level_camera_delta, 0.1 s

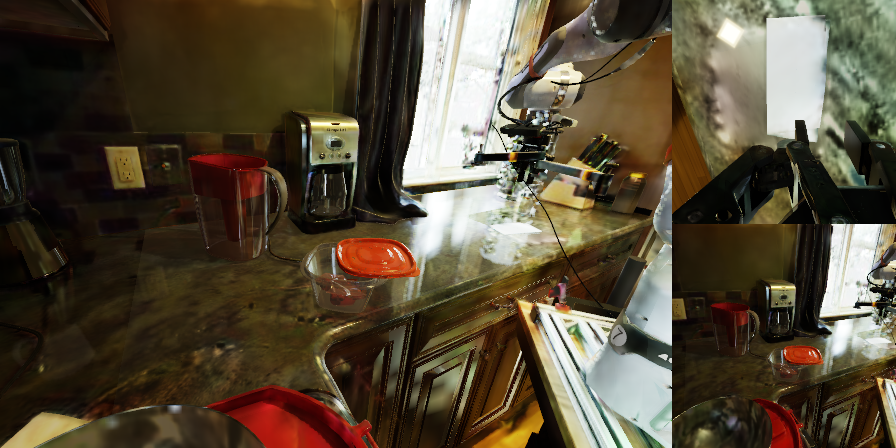R 654 187 944, 0 100 -1, -29 1 96, 33. Camera 363, 1 37 93, 100 -4 0

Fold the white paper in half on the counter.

done
